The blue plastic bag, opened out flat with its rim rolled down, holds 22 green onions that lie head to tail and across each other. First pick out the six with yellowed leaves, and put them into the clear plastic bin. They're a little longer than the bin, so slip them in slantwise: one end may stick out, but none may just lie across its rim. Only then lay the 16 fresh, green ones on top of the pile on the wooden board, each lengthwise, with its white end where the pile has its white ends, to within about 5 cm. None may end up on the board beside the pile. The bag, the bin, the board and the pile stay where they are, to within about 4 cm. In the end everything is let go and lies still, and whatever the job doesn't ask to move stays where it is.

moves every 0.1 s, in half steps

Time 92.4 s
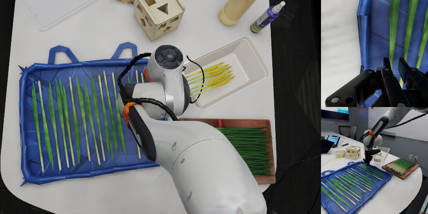C577 R520709300500600498402499480019e535574206

R495506510
R497506506
R498506504
hold
hold
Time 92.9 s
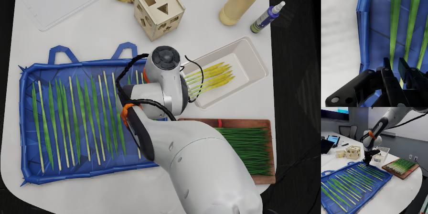C577 R520710301501600499402501479019e535574206

hold
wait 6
R503502503
R504506504
R504512504
R501518504
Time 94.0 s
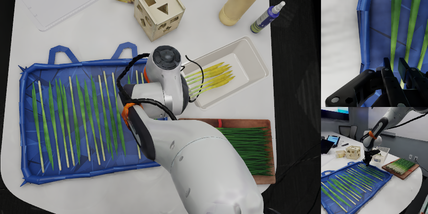C577 R520710301501600499402500480019e535575207

R500520503
R500520503
R500518503
R500516503
R500514503
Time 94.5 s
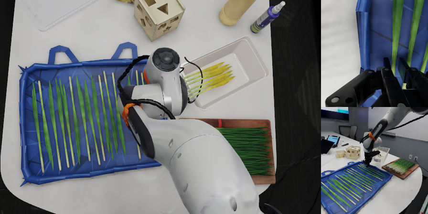C577 R521713301501600499402500480019e535576208

R500510503
R500506503
R500504503
R498502504
R500502503
hold
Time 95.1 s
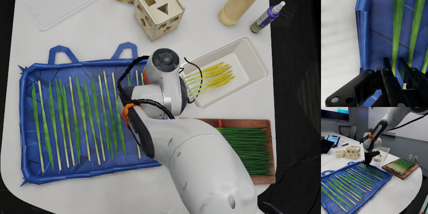C577 R520714301501600499402500480019e535577208

hold
hold
R500500500500500500482
R500500500500500500482
R500500500500500500484
R500500500500500500494
